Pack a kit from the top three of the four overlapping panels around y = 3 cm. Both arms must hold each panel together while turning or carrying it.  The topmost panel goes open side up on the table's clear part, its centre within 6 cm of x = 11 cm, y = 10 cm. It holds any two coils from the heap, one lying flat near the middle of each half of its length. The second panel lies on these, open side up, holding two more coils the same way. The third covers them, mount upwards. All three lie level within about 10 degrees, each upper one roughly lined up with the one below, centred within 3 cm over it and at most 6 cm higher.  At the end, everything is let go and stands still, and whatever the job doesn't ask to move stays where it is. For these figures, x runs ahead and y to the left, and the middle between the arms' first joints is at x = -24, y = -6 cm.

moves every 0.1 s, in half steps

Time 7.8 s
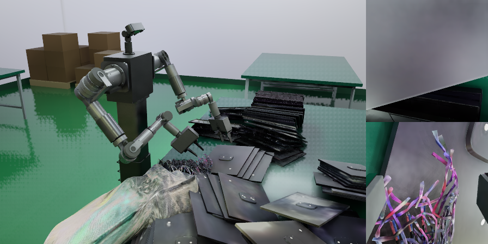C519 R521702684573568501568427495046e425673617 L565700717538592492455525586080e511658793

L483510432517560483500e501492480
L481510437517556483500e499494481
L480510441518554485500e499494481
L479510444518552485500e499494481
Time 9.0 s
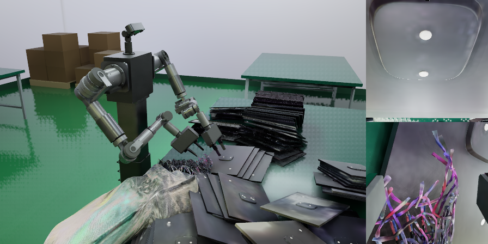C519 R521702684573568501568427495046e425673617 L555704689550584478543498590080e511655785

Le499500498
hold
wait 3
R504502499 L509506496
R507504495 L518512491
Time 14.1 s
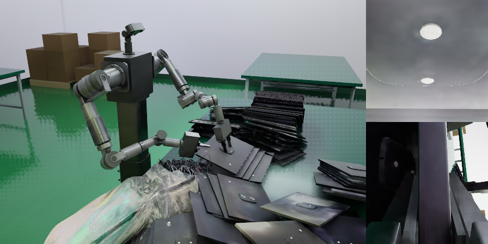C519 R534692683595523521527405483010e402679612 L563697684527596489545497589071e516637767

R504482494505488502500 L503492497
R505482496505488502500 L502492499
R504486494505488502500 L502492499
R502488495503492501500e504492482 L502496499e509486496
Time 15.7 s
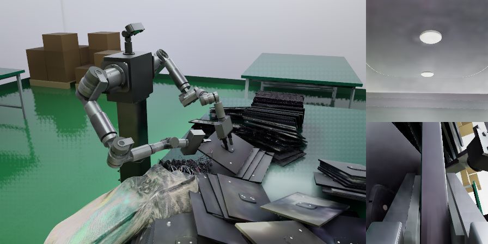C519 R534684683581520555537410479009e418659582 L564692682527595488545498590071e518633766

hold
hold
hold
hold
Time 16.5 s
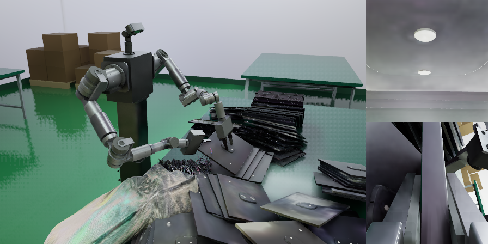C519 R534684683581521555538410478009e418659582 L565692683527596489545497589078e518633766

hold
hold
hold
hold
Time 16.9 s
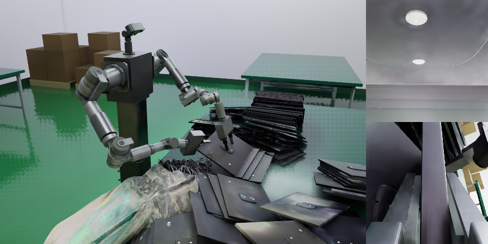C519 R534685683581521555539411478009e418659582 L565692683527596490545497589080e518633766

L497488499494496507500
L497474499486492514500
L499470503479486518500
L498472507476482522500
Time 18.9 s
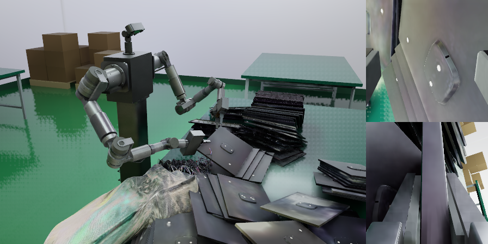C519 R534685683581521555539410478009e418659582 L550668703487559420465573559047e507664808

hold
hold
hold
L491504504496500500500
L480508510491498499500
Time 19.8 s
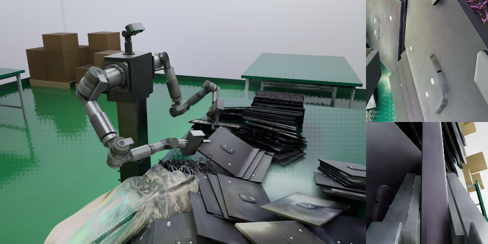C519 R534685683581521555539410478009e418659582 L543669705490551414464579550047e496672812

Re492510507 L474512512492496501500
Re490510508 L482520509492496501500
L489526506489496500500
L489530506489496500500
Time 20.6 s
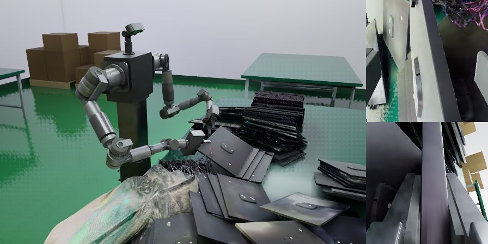C519 R534684683581521555538410478009e417660582 L540678708497536407463586535043e478679818

Re490510508 L516518492487494499485
Re491512510 L522516490487494499494
L522516490487494500500
L520514490487496500500
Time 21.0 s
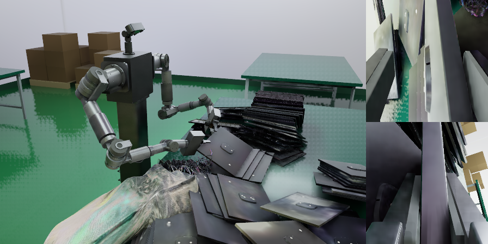C519 R534685683581521555539411478009e415662583 L544681706501527404463590524033e475680817

L509510496494498500466
L504504499498498501467
R496464501502500506493 L496466501503500507486
R491430504505500513493 L491430504507500512492
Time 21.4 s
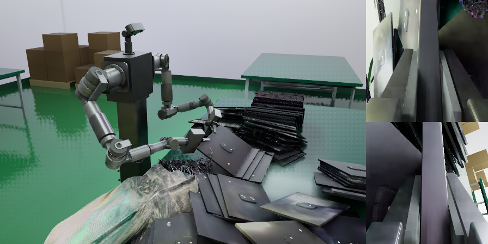C519 R533680683580523555542413475009e416661583 L544679706501527404458587524009e476680816

R491408505510498520493e511496502 L493410505510500520492
R493402511515498529493e523496511 L492406507513500529492
R496404517518500532493 L499408513515498529492
R496410525518500530492 L499414520515500529492
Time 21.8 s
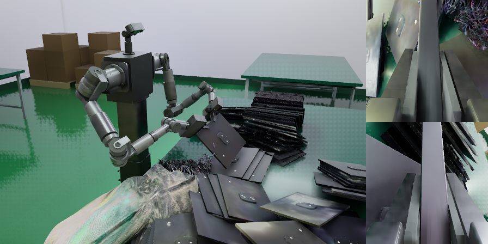C519 R531662686573536558561428467009e423658585 L542661709494537407438572533009e487676813

R497422531518498530493 L501424525515500529492
R499430537518498530493 L504432528515500529492
R500444539518498532493 L504448535516500530492
R499454543518498532492e554494552 L508456538516500530492
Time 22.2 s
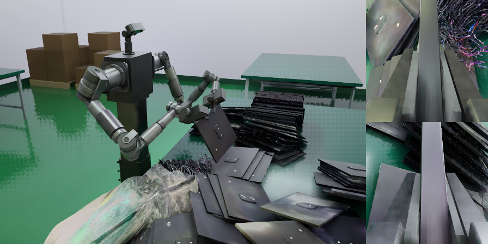C519 R530651693563545564577450460009e435653590 L541650716483545412423549540009e502668812

R501470538514498527493e538504556 L506472534514500525492
R499480537515498522493 L506482528510500520492
R499488532512498521493 L504488526510500520492
R500490522507498512492 L504492516506500511492
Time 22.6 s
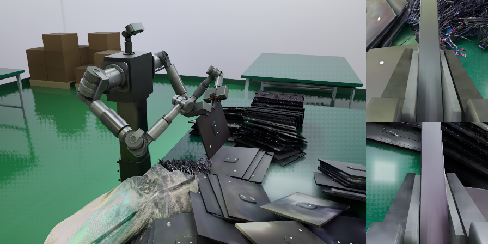C519 R530648699555549568584466457009e442653598 L541646721476549416416533543009e509663814

R500492522507498512493e511512541 L504496516506500511492
R498498529512498521493e513514551 L500500523510500520492
R496498536515498524493 L504500526510500522492
R497502533513498523493 L504504526512500521492
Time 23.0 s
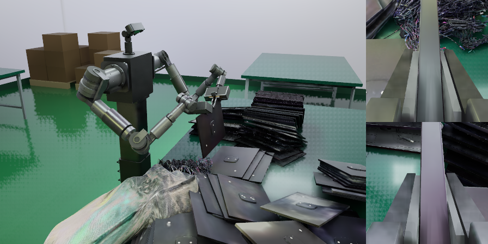C519 R530648704547552571588482455009e445654606 L541647726469550420412517545009e513660815

R497502533513498523493 L504504526512500521492
R496502529512498521493e509510546 L503506525510500522492
R496504529513500523492e506512551 L501508525510500522492
R495506532516500526493 L501512525513500523492
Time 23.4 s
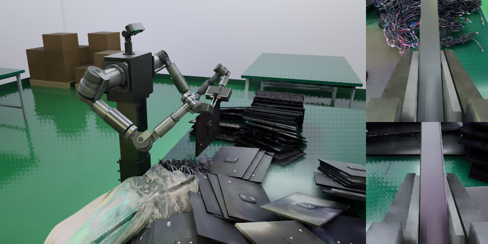C519 R529650709538553576589502454009e447655614 L541648732460551424411498545009e516657817

R495508527512498521493 L501512521510500522492
R495512521512498521493 L500514517510500522492
R493514522515498524493 L497520516513498523492
R494514519513500523493e496512536 L497518514510498522492
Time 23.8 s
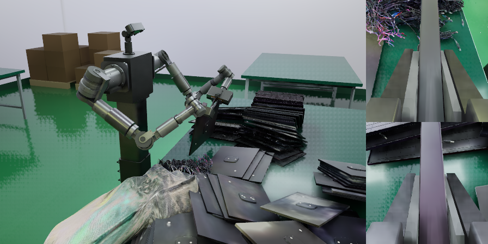C519 R529653713529553580587520456009e448655618 L540652736452550428413479544009e518656819

R495518515512500521493e494512534 L495520510510500520492
R491518516515500522493 L495524508510500522492
R492522512513500523493 L494526507511500524492
R494512507507500514493 L497516503507500514492
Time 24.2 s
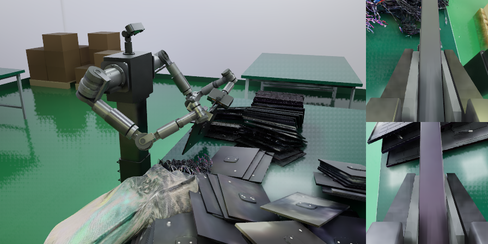C519 R527658715521550584583536457009e447657623 L539657738444547431417463542009e518655819

R495512504509500512493 L496516501507500512492
R493518505511500517493 L494522502508500516492
R493524505511500519493 L494526502509500518492
R493522505511500517493 L493526503509500518492
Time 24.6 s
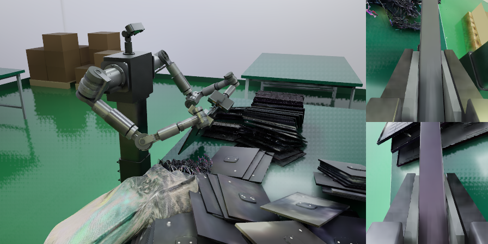C519 R526662716516548587578548460009e446658625 L538661738439544434422452540009e518655818

R493522505510500515493 L494526500508500516492
R493524505510500515493 L494528500507500514492
R493524503510500515493 L494528502507500514492
R493524505510500515493 L494528502508500516492
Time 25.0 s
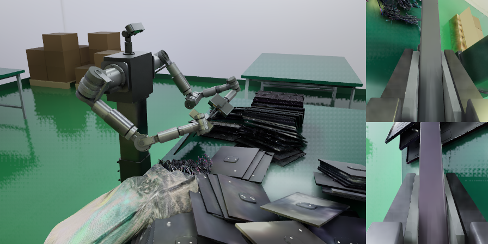C519 R525667716511544589572558463009e445660627 L537667739435541436428442537009e518655818

R495520504507500514493 L494524500507500514492
R495520504507500512493 L496524500507500512492
R495522504509500512492 L496526501505500513492
R495524504509500514492 L496526501505500513492
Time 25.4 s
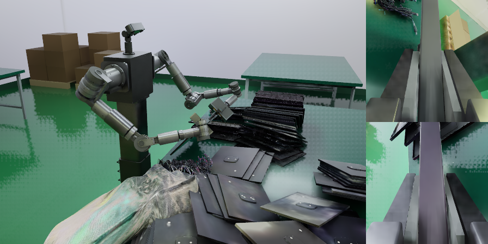C519 R524673717506541591566567466009e444661629 L536672739431537438434433534009e518655817

R497522503509500514492 L494526500507500512492
R497522503509500512492 L494526500507500512492
R497518503506500511492 L496524501506500511492
R495520504506500511492 L496524501506500511492
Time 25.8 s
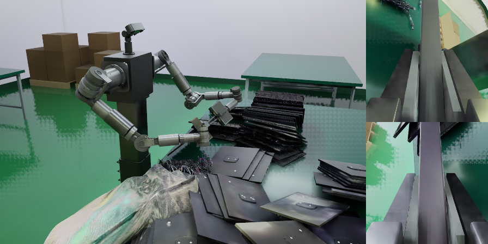C519 R523678717503537593560573468009e444661631 L535678739428534439439427531009e519655816

R497522503509502512492 L496526500506500511492
R497524503509502512492 L496526500505500513492
R497522503509500512492 L496526500505500513492
R497522503506500511492 L497526499506500511492
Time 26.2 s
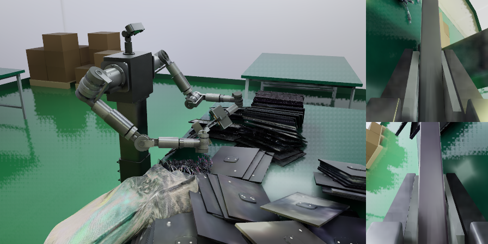C519 R522684717500534594554579472009e444662633 L534684740425530441446421528009e520654814

R497522503506500511492 L497526499506502511492
R497516503507500508492 L498518501505502509492
R504514500503504507507 L503516497506498504507
R511520496499506509500 L509520495508496504500
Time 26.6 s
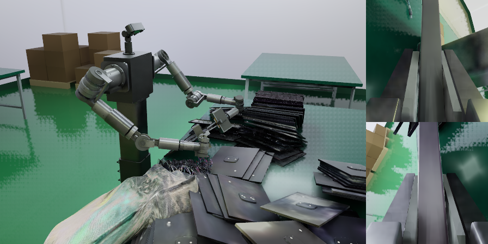C519 R522688717500532595548583472010e444661634 L534688739424528442450417525009e521652812

R513520495499504509500 L510522492510496505500
R513520495499504509500 L512520491510496503500
R511518496499504509500 L511518494509496501500
R512518498496506508514 L509522495511496500514
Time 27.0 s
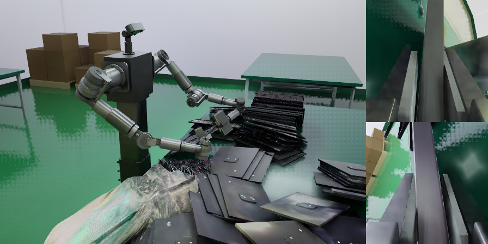C519 R525693716501534594542585469015e446659634 L537693738425531441451415517014e523649811

R512520498495506508500 L509524495513494500500
R509522496495504508492 L508524493512494498491
R509522496492506507486 L509526495512494498486
R510520498492506507495 L507526495510496498495
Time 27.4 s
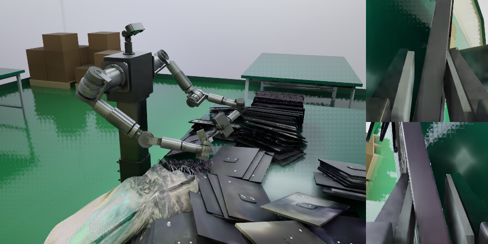C519 R527699715502540592535585462014e447658635 L539698737429538441449415508014e523649810

R510522498493506509504 L507526495513494500504
R510522498493506509500 L507526495515492499500
R508522499492506507500 L507526495513494495500
R508522499490508508500 L507528495513494495500
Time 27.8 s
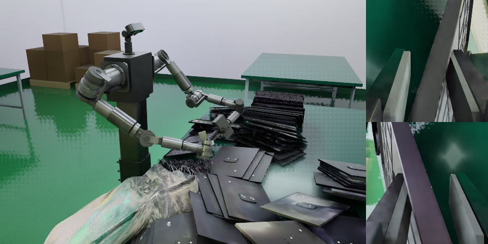C519 R529704714504547588527584454019e448657635 L541703736433545442447415496018e523650810

R506518500492506507500 L505522496512494498500
R506520500492506507504 L503522497514494497504
R508524499488508509500 L505528496517494494500
R506524500488508507500 L502528495515494494500
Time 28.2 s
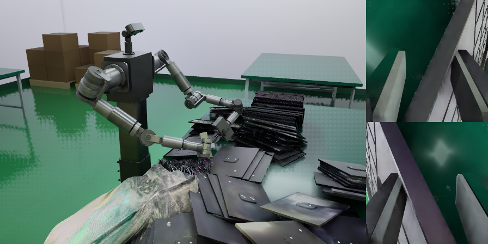C519 R531710713505555583520581445026e449657636 L542709735437554444444419484023e521652810

R503512501493504505500 L501516497507496497500
R503512503494504507500 L501516497510496498500
R507518502492506507500 L503522497514492497500
R505506496498508507514 L506510500509490501515
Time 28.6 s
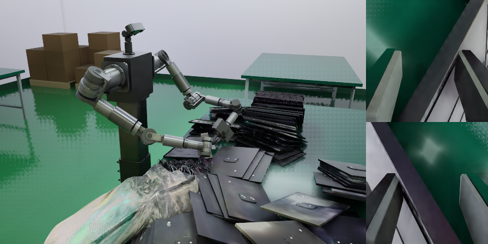C519 R532713713506561579514578439032e450656636 L543713734441560446443421476030e520654811

R502494493505510507513 L508500505505490507514
R500486483504512505520 L514488510505490507521
R500480477503514507516 L520482514505486507516
R508486476503508503506 L524486508503492501507
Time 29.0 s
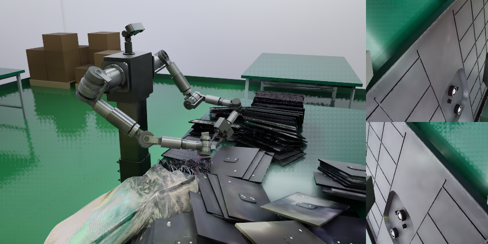C519 R532711710510560579505579439057e447658633 L546711736443559443449420468056e520653812

R515492477 L524492502
R515492482 L522492496
R514472486502500499473 L518474496500500500522
R511456489502500499473 L516456496500500500522
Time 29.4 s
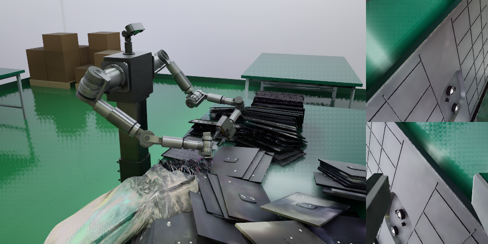C519 R535708706510560579504579439038e449657631 L550707736443559443449420468077e523650811

R510422492502500499490 L514424497500500500506
R508394493 L510398498
R509432495 L508438499
R506478498 L504482500
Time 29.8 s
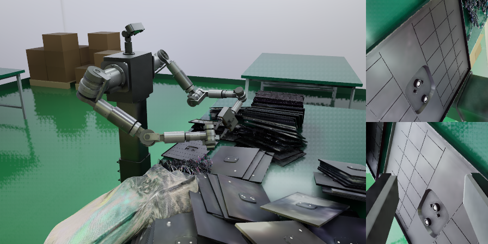C519 R537692705510559580504580440033e451654628 L551692735443559443449420468080e525648812

hold
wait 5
R494502500496498501500e499502498
R477512500489496504500e496504495
R459522498479496506500e490508491
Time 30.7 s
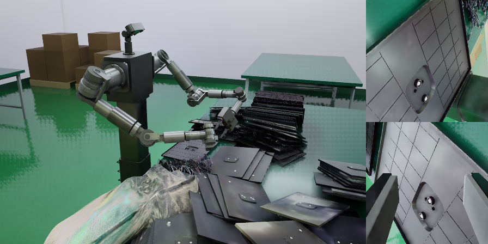C519 R533694705508564576503576436033e451655627 L551692735443559443449420468080e525648812

R438534495469494507500e487512488
R423544488462492506500e484514485
R417548478455496506500e480516482
R411552467450500504500e480516480
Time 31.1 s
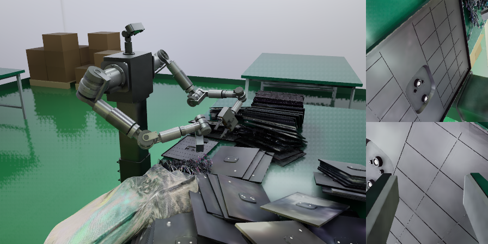C519 R517704701502585553501553415032e447658624 L551692735443559443449420468080e525648812

R410548459448504498500e477518479
R417540454449508494500e478516481
R420532451451510489500e478516481
R429520452458512484500e477514479
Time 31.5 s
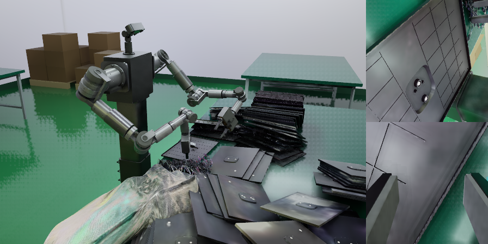C519 R500712690510598518495518402032e443661619 L551692735443559443449420468080e525648812

R437510457467512480500e480512480
R446504465473512478500e480512482
R455500472480512482500e484508487
R467496480488508485500e488506490
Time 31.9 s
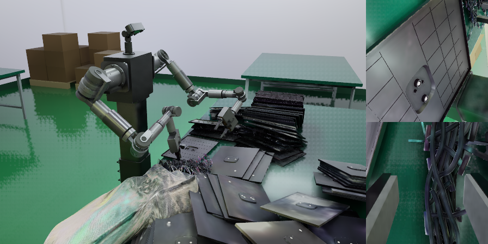C519 R490712683525597498486502401032e439663616 L551692735443559443449420468080e525648812

R481496490492502490500e493504494
R492500496e497502499
hold
hold
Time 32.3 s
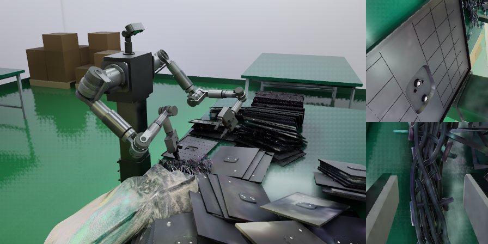C519 R488712681527596495485499401032e438664616 L551692735443559443449420468080e525648812

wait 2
R503512501 L500500500502502493500
R506524500 L500500500503504484500
R506528500e466528517 L500502500504506482500
R506528500e460532524 L500504500504506483500
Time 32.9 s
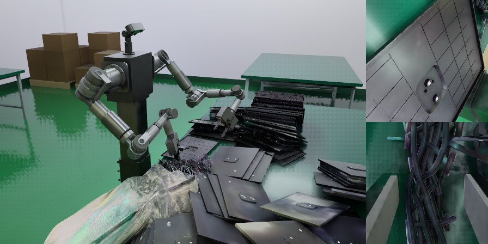C519 R489717681528596494486498401032e435666617 L552692735448566446440426468080e523650814

R499526503 L500502500506508476500
R503520501 L500502500507510467500
R502512499501502502494e476518515 L498502501508510465500
R499504498501500502494e472520521 L497502503509510467500
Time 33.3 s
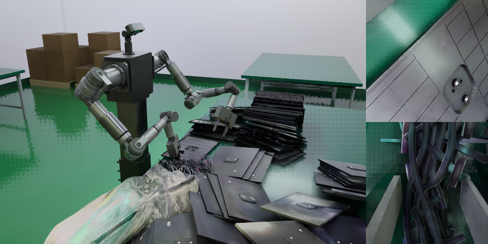C519 R490720681528596494485499401029e431669619 L552693735459578452425442469080e521652815

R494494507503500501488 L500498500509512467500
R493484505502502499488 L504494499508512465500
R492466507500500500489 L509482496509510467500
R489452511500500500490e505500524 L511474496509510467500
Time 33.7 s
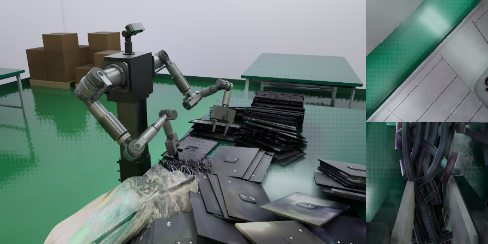C519 R488715682527596495485499401015e430670622 L554691735480590461410468472080e521654817

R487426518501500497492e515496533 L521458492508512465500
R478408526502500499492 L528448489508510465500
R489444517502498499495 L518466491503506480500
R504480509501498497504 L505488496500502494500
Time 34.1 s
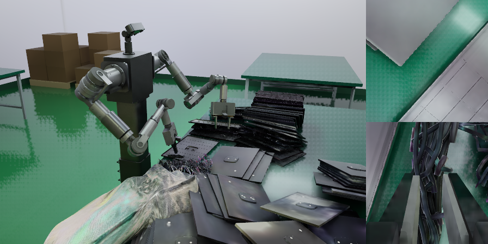C519 R485702685527596496486500401011e434669628 L558683734496594465404487476080e523651816

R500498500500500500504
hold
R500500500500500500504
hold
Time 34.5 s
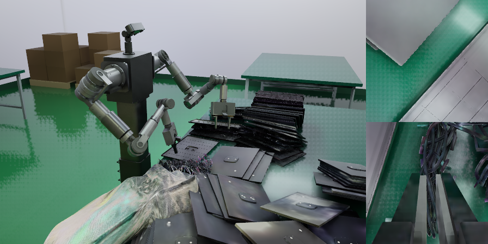C519 R485702685527596496485500401005e434669628 L558683734496594465404487476080e523651816

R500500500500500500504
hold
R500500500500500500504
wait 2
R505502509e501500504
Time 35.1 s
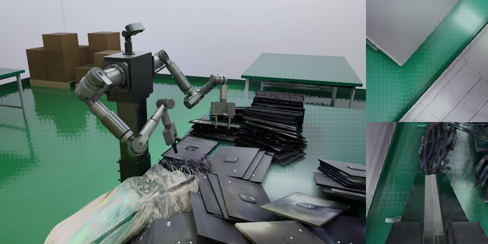C519 R485702685527596496485500401000e434669628 L558683734496594465404487476080e523651816

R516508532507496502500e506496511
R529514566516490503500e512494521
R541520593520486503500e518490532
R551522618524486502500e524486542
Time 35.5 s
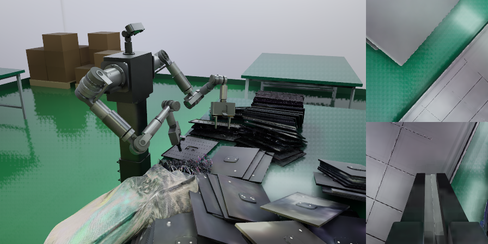C519 R493706701526596510492512401000e437667633 L558683734496594465404487476080e523651816

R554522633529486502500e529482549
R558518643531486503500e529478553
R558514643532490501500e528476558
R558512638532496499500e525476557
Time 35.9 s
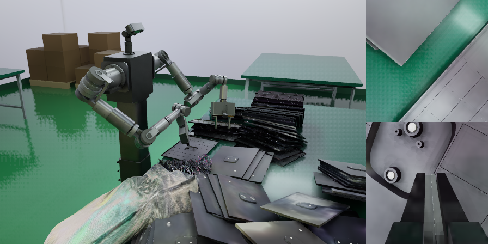C519 R505709731524591535500536407000e442663643 L558683734496594465404487476080e523651816

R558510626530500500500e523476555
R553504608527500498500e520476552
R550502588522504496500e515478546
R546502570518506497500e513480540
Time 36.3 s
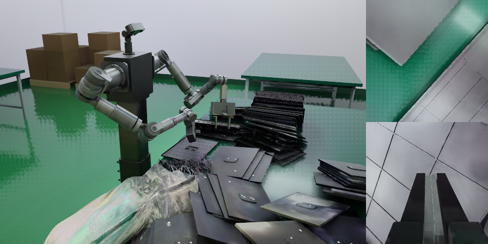C519 R517710753526582551500553415000e445659653 L558683734496594465404487476080e523651816

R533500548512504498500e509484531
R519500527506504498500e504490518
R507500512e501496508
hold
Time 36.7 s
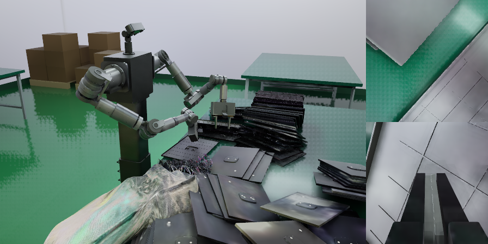C519 R521711758528579554499557418000e446657656 L558683734496594465404487476080e523651816

hold
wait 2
R487470471500498500532
R472440442500500500532
R486458458501500497516
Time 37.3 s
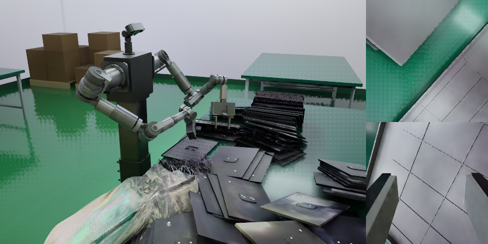C519 R517704752528579554499557418033e447658650 L558683734496594465404487476080e523651816

R500490483
R503502497
hold
hold
R493502492499500503500e498502494
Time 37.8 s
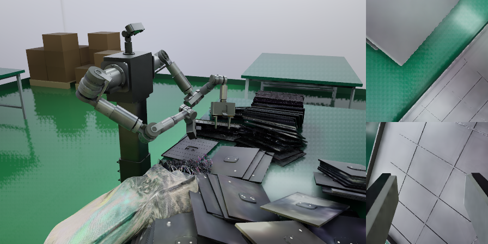C519 R517703750528579554499557418033e446659648 L558683734496594465404487476080e523651816

R478510470491502505500e498504484
R460520440482504509500e498506467
R444528408474506512500e496508450
R434532380468508512500e494510438
